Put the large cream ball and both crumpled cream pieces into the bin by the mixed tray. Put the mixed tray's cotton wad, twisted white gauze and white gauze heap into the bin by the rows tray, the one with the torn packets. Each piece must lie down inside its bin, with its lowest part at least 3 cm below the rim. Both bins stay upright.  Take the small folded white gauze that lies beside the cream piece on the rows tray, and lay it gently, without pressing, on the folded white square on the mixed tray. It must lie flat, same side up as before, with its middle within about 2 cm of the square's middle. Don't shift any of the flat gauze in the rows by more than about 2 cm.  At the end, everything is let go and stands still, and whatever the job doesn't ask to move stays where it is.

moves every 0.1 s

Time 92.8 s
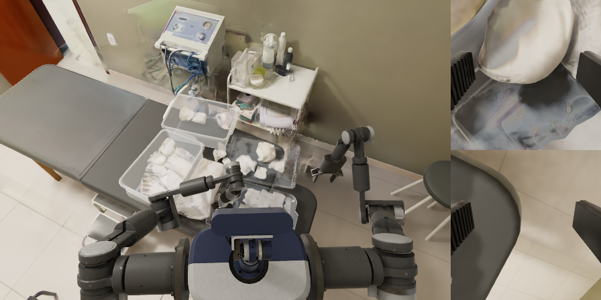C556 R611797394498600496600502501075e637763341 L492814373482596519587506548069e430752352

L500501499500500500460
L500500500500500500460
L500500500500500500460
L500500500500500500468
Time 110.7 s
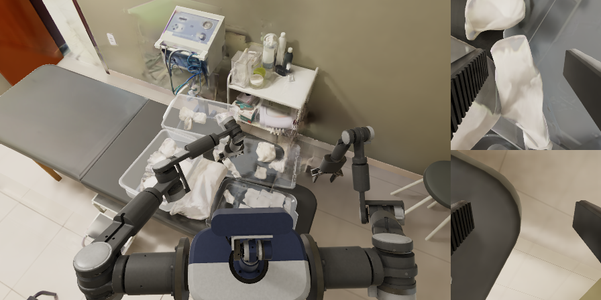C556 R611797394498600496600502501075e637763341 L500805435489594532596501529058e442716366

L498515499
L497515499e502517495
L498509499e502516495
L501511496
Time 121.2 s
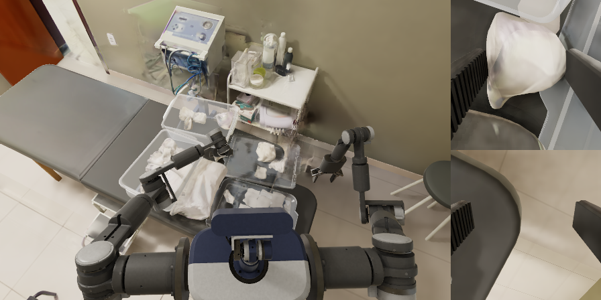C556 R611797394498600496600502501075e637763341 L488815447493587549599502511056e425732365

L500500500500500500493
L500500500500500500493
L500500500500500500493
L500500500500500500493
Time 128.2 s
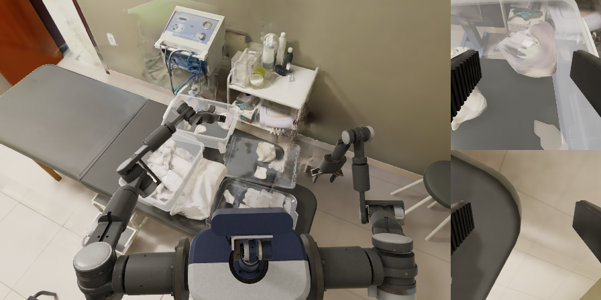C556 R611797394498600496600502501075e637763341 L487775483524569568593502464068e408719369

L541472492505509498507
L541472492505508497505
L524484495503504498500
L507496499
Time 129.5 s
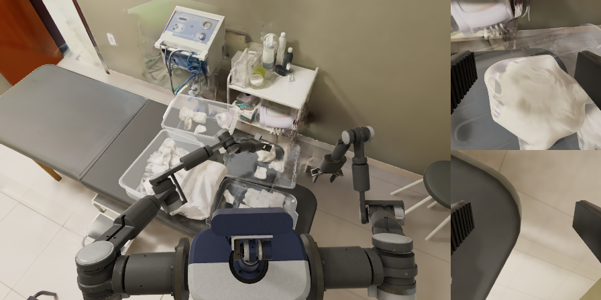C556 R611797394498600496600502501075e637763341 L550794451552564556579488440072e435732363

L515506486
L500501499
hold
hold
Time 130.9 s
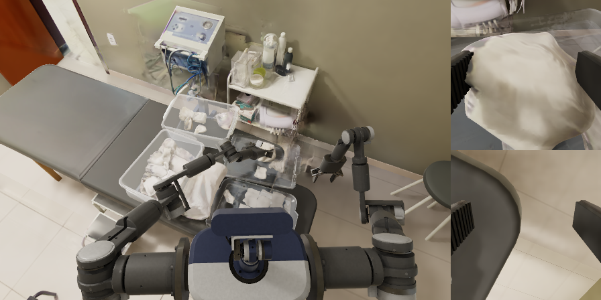C556 R611797394498600496600502501075e637763341 L551805450554561558580486441072e438738359

L500513500
L501514500
L501515500
L500514500
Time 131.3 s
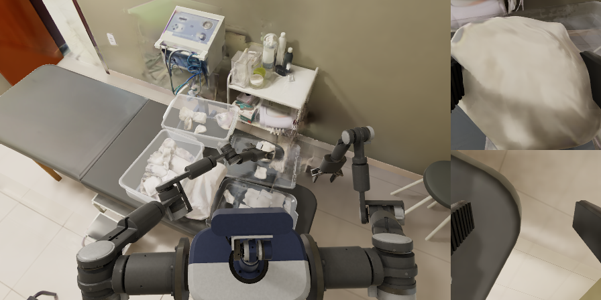C556 R611797394498600496600502501075e637763341 L552810451554561558579486441074e440739358

L500508499499500500460
L500502499499500500460
L500500500500500500460
L500501500500499500460
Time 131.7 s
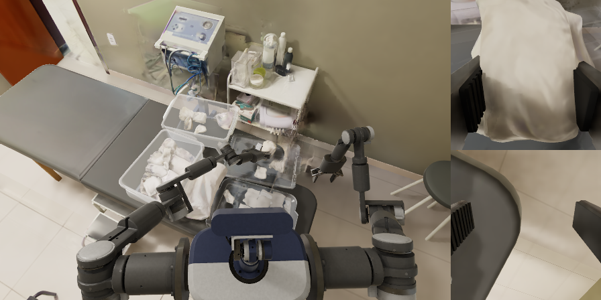C556 R611797394498600496600502501075e637763341 L552811451554561558579486441042e441739358

L500501500500500500460
L500500499500500500460
L499500500500499500460
L491480507500499500490
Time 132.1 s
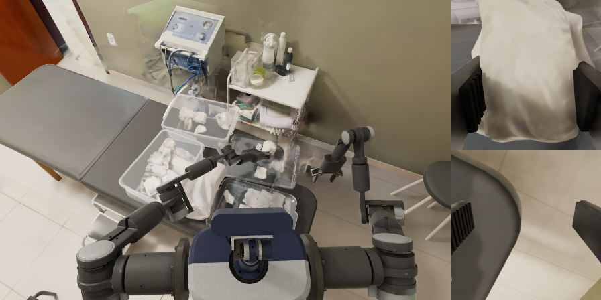C556 R611797394498600496600502501075e637763341 L552811450554562558580485441042e440738358

L480460514499498501490
L471454522499495502490
L469454525499493503490
L467458526498493503490
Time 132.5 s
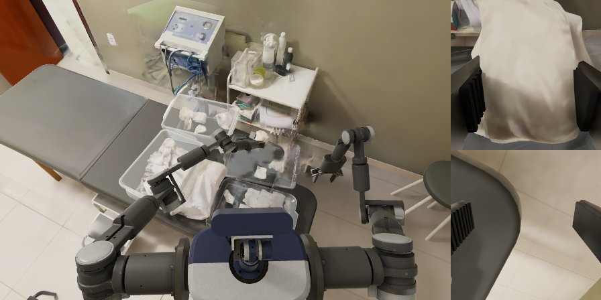C556 R611797394498600496600502501075e637763341 L540794458547566559584486448042e432731363

L465460528498493503490
L463462528499493503490
L462462528499492504490
L461464528498492504490
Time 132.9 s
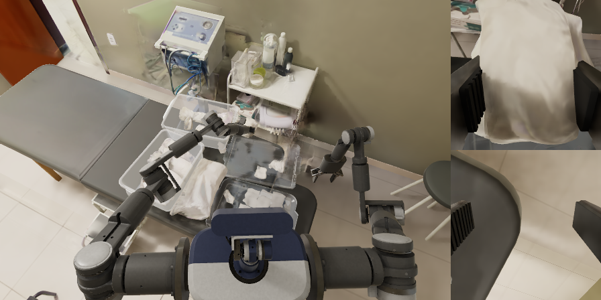C556 R611797394498600496600502501075e637763341 L525779468537570561590489458042e428720368

L461464528498493503490
L459465528499492503490
L459466527499492503490
L459466527498492503490
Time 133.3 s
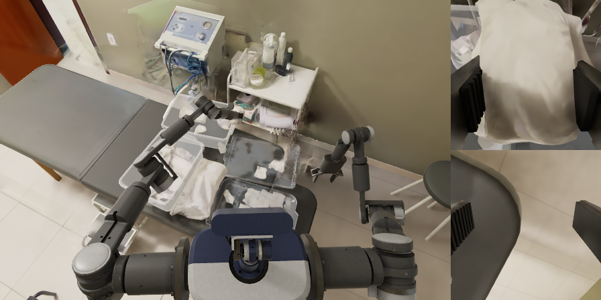C556 R611797394498600496600502501075e637763341 L507766478527574562594492468042e425709370

L459466527498492503490
L476477516499495502490
L494490505
hold
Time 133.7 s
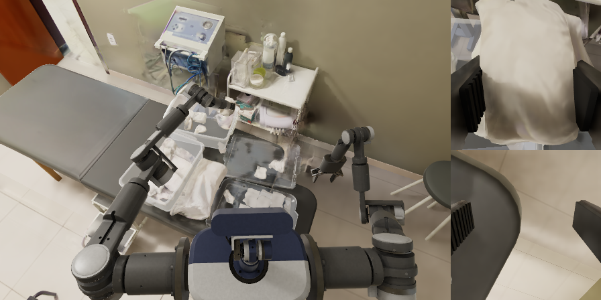C556 R611797394498600496600502501075e637763341 L498759484522576562596493474042e426702371

hold
hold
L487527509500498500490e499514499
L458593519498495502490e499543495
L436651508494493504490e500564489
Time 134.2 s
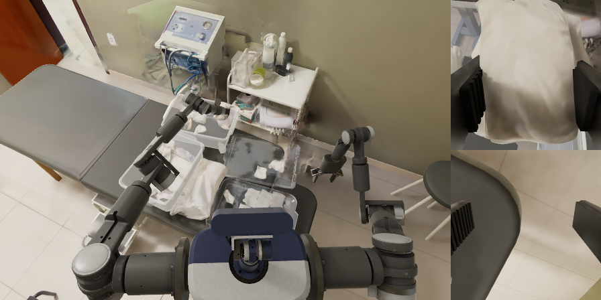C556 R611797394498600496600502501075e637763341 L487782489518576562597495478042e426710370

L461601494494495502490e500541492
L477566487495498502490e500525493
L489533494e501513496
L498515494
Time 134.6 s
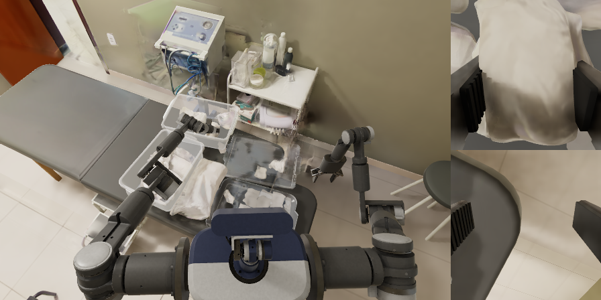C556 R611797394498600496600502501075e637763341 L477809485513581558598497482042e426722367

hold
hold
hold
hold
L500500500500500500525
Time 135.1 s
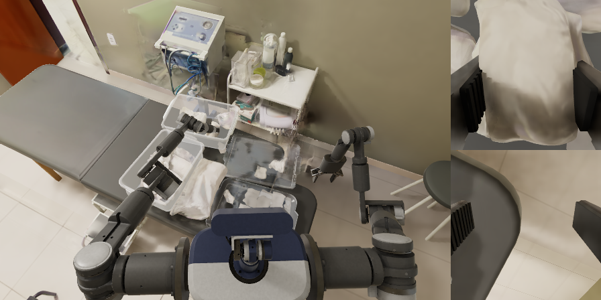C556 R611797394498600496600502501075e637763341 L477809485513580558598497482042e426722367

L500500500500500500525
L500500500500500500523
L500500500500500500508
hold
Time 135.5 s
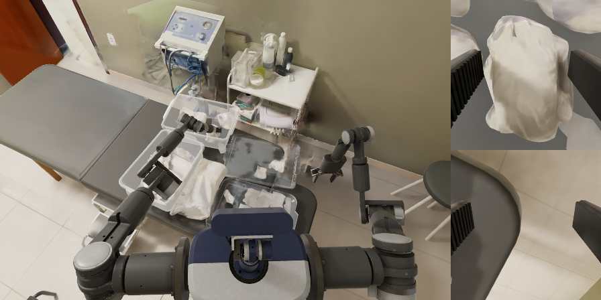C556 R611797394498600496600502501075e637763341 L477809485513580558598497482064e424722367

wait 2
L498479492
L496457484500501501500
L490451482
L485452483e456486505
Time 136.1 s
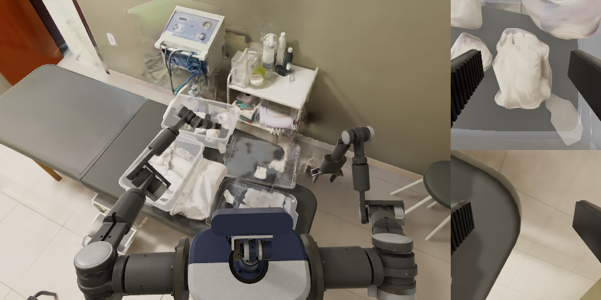C556 R611797394498600496600502501075e637763341 L476792478514581557598496481064e412725367

L476457483501502501500e452482504
L462461483501502503500
L462463481
L460465481500501501500
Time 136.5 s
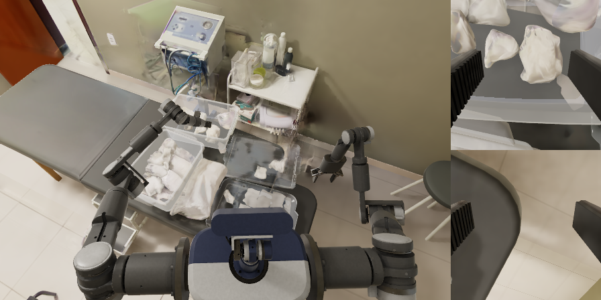C556 R611797394498600496600502501075e637763341 L463776469514581557598498479064e393720366

L460466481500501501505
L460466481500501501505e462497490
L460466480500501501505e464497488
L462465481
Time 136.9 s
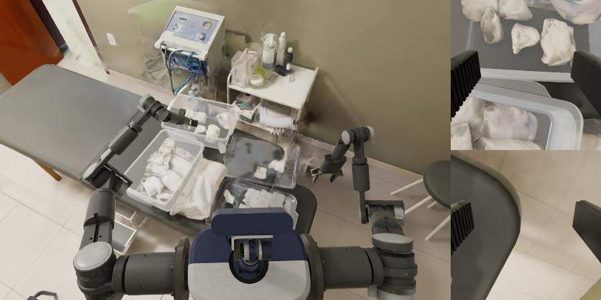C556 R611797394498600496600502501075e637763341 L448762459514582556597499477068e378717362

L460466480
L460467481501501501500
L461467481
L460466480
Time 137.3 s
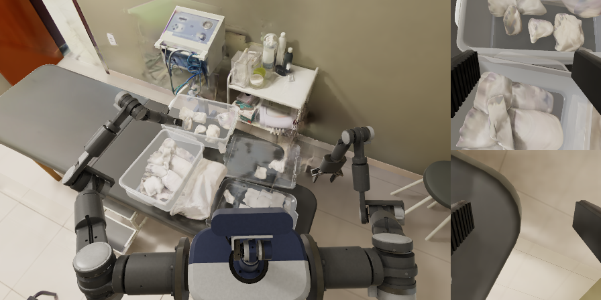C556 R611797394498600496600502501075e637763341 L433749450515582556597499475069e364711356

L460465480500500501506
L461466480500501501506e475487485
L476478489500500501505e486494491
L492494499
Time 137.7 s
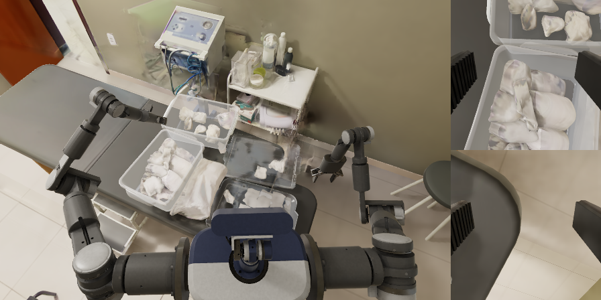C556 R611797394498600496600502501075e637763341 L421738443514582556597501475073e356707351

hold
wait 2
R496501503e498499502
R485502513500502502500e493495509
R471503525499504503500e486489517
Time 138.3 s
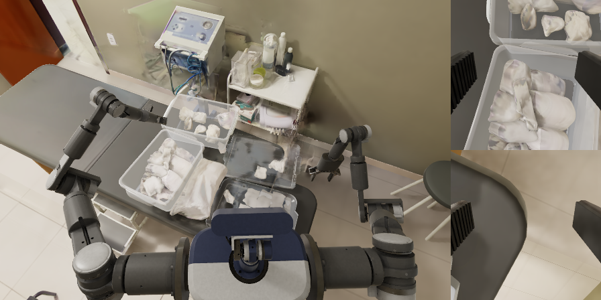C556 R607798397497600496600503498075e635761343 L421738443514582555597501475073e356707351

R458503534499506503500e480483525
R449502540499507502500e475478529
R446503541499508501500e472473531
R445503541500509499500e471469531
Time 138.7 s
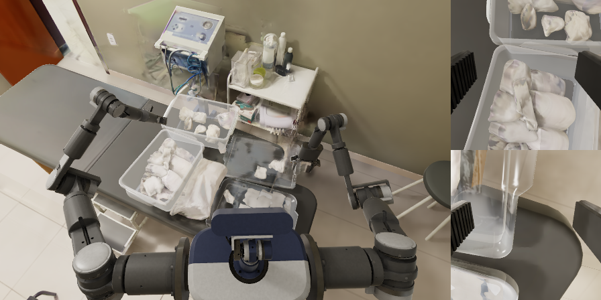C556 R586801414494600495599505485075e624752354 L421738443514582555597501475073e356707351

R451502538501509497500e471466529
R459501535502509495500e472464526
R469500532503510494500e475465523
R479499528503509494500e478469518
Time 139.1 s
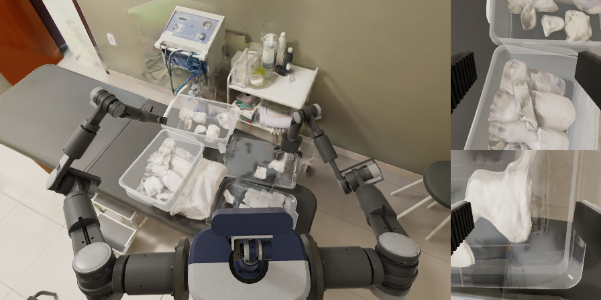C556 R570802428500600499595499469075e614739364 L421738443514582555597501475073e356707351

R487498522503506495500e483475513
R493497513502504497500e490485507
R498498505e496494503
R499499501
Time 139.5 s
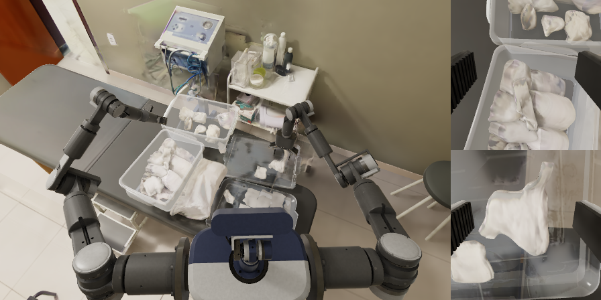C556 R568802432504600501593497464075e610733367 L421738443514582555597501475073e356707351

hold
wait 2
R498505499
R496511498
R496514497
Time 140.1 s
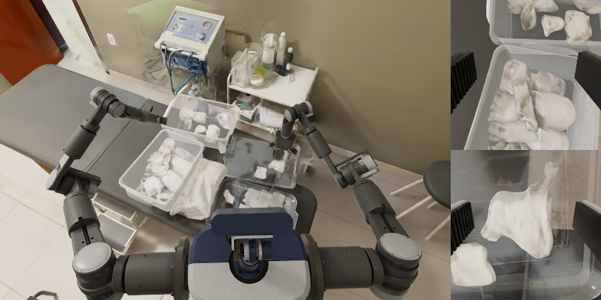C556 R567804432504600502593497464075e609733366 L421738443514582555597501475073e356707351

R496514496
R496514496
R496514497
R497514497
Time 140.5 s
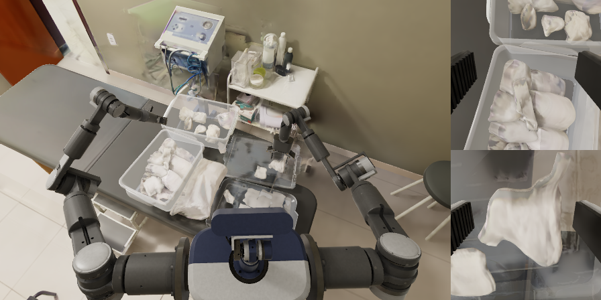C556 R565809431504600502593497464075e608736365 L421738443514582555597501475073e356707351

R498515497
R499516497
R499515497
R500510498
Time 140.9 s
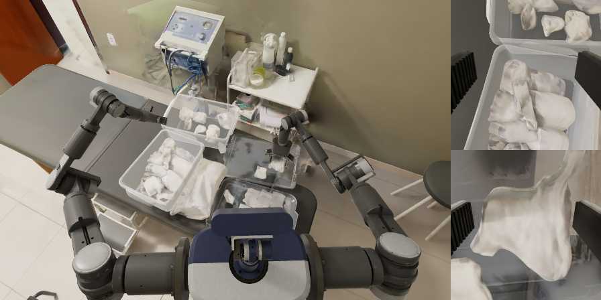C556 R565815431504600502593497464075e608738364 L421738443514582555597501475073e356707351

R500502499500500500495
R500496499500500500495
R500494499500499500495
R500494500500500500495
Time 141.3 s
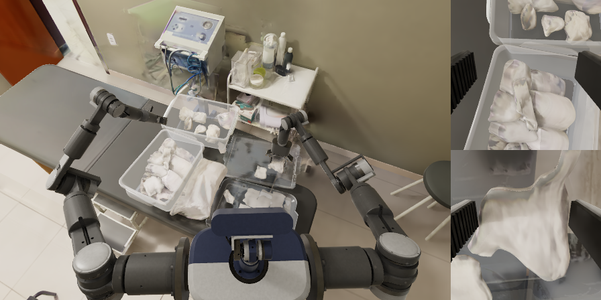C556 R564814430504600501594497465070e608739364 L421738443514582555597501475073e356707351

R500497500500500500495
R500500500500500500495
R500500500500500500495
R500500500500500500495
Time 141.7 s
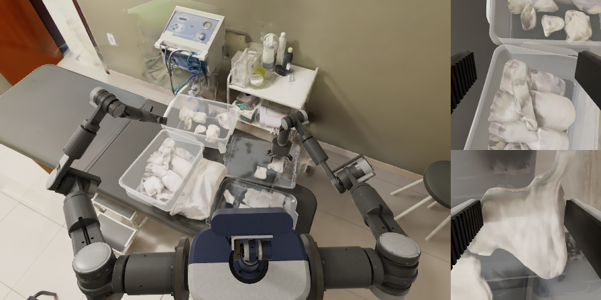C556 R564814430504600501594497465063e608739364 L421738443514582555597501475073e356707351

R500500500500500500495
R501500500500500500495
R500500500500500500495
R500500500500500500495
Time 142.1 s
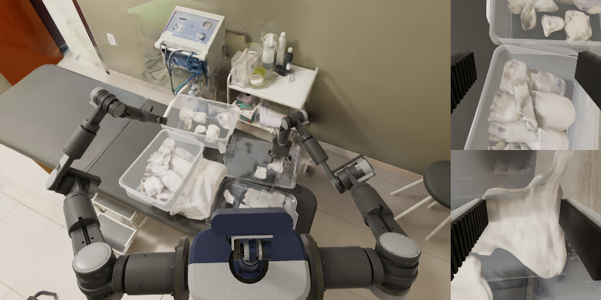C556 R564814430504600501594497465057e608739364 L421738443514582555597501475073e356707351

R500500500500500500495
R500500500500500500495
R500500500500500500495
R500500500500500500495
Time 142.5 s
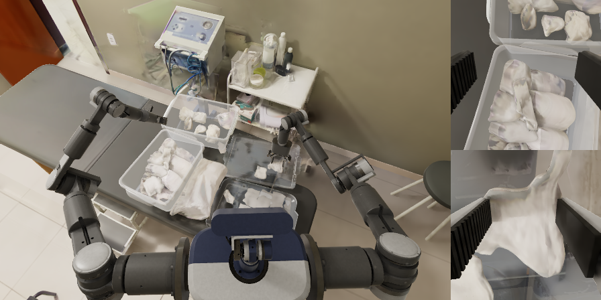C556 R564814430504600502594497465052e608739364 L421738443514582555597501475073e356707351

R500500500500500500495
R500500500500500500495
R500500500500500500495
R500501500500500500495
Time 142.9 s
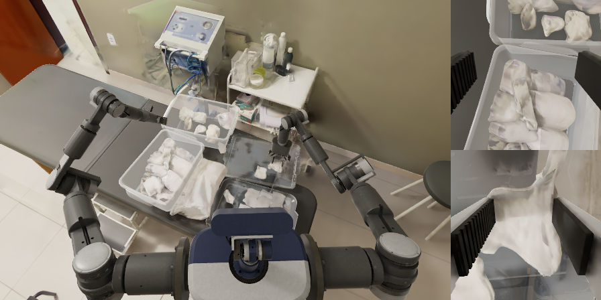C556 R564813430504600502594497465046e608738364 L421738443514582555597501475073e356707351

R500500500500500500495
R500500500500500500495
R500500500500500500495
R500500500500500500495
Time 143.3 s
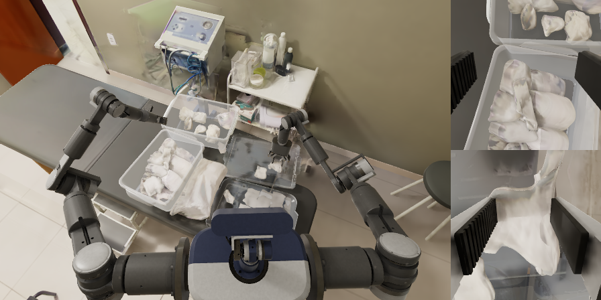C556 R564813430504600502594497465044e608738364 L421738443514582555597501475073e356707351

R500501500500500500508
R490484510502498501500
R479467520503497502500
R472464524508493505500
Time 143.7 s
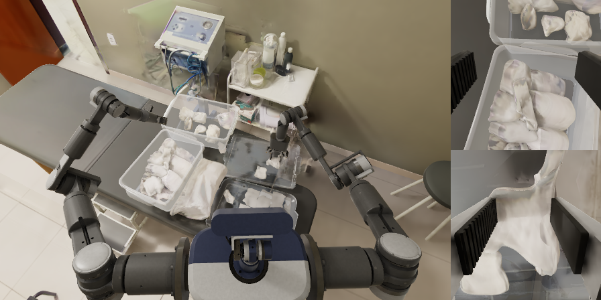C556 R559806435501600505595500468044e605734366 L421738443514582555597501475073e356707351

R469465526512490507500
R470469524512489507500
R470470523511489507500
R470470522512489507500
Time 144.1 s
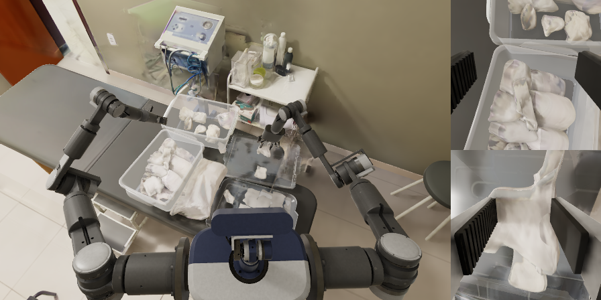C556 R545793445488597522598515486044e605732367 L421738443514582555597501475073e356707351

R469471521512489508500
R468471520512489508500
R468471519512490507500
R466471518512489507500
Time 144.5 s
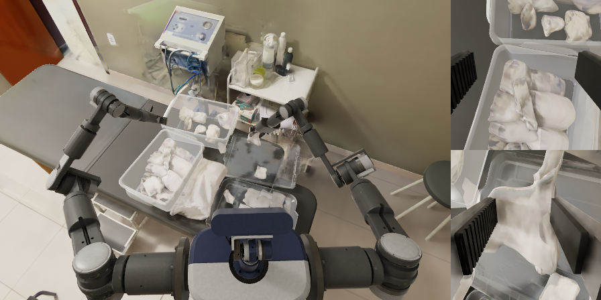C556 R531779454472589536596528506044e605732367 L421738443514582555597501475073e356707351

R465472516511489507500
R465472515511490508500
R464471514511489508500
R463472512511489507500
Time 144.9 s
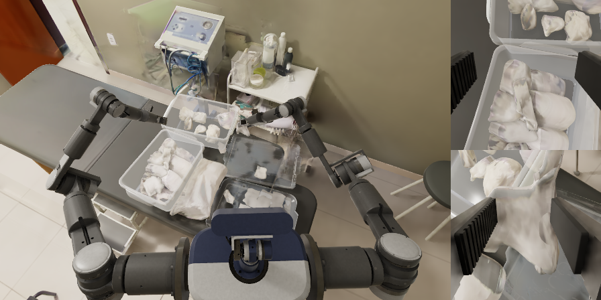C556 R516767461455578544589535528043e603732367 L421738443514582555597501475073e356707351

R462472510512490508500
R461471508512489508500
R462473506511489507508
R461473503511489508500
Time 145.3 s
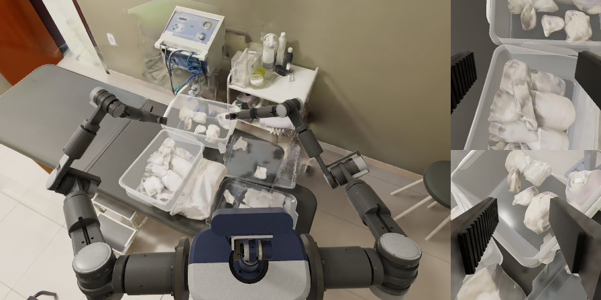C556 R499754464439563548578538549042e599733366 L421738443514582555597501475073e356707351

R460473501511489508500
R460474499511490507500
R459475496511490507500
R476486496505494505500
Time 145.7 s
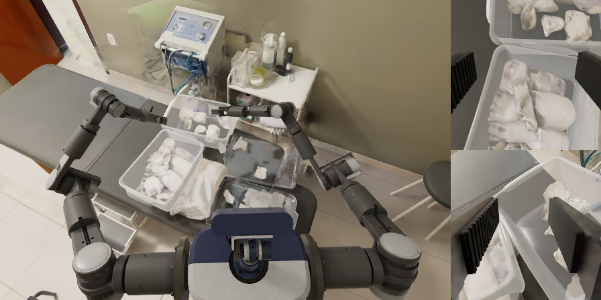C556 R483743463426548547566536566041e594734365 L421738443514582555597501475073e356707351

R494498497
hold
hold
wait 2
R493507497501499499500e497501499
